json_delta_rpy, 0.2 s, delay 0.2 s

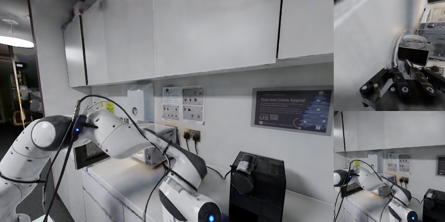R 494 -400 49, 58 62 -53, 34 40 85, 24. Camera -13 -704 541, 80 58 -13, 58 -81 -2

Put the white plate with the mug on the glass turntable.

{"arm": {"position": {"x": 0.1, "y": -0.5, "z": -0.6}, "rotation": {"roll": 0.2, "pitch": 0.2, "yaw": 0.0}}}
